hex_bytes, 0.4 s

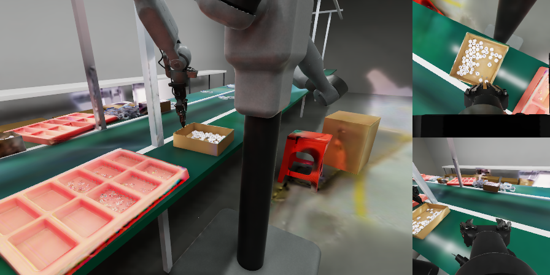R 195 220 1303, -80 58 16, 21 1 98, 89. L -103 282 898, 4 99 10, -8 10 -99, 15. Camera 379, 0 36 93, 100 1 0

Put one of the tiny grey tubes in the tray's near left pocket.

80080080080080080000081B7A590E70E7DF9C9D7D
